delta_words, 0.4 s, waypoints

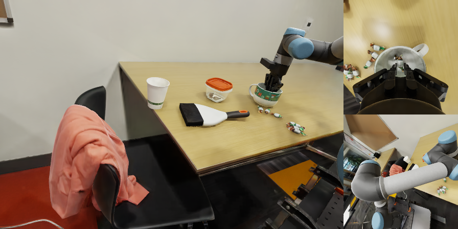R 544 361 938, 0 100 0, -5 0 100, 20. Camera 421, 8 51 86, 99 -16 0

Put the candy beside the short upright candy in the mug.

R down 3 near 1 tipaway 0 open 15
